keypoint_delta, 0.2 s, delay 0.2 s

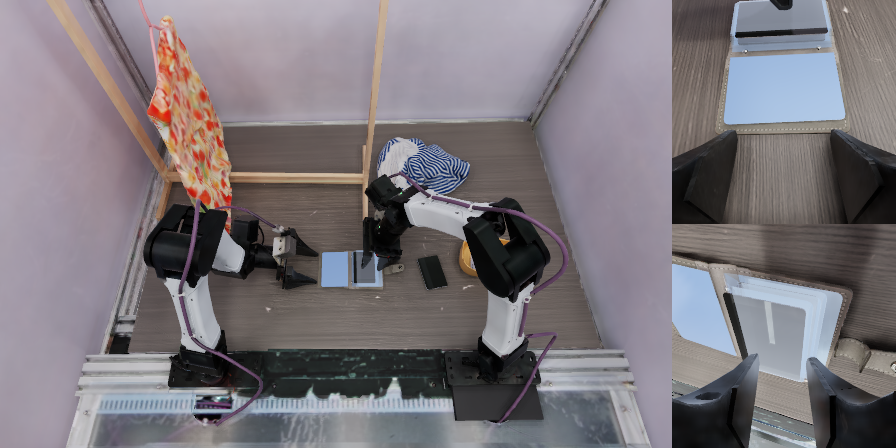R 71 933 420, -31 95 0, 95 31 -2, 37. L -76 950 420, 98 18 -2, -2 1 -100, 71. Camera 968, -2 87 50, 100 2 0

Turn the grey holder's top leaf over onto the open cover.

R499505501505503499497499499 L500500500500500505500500496
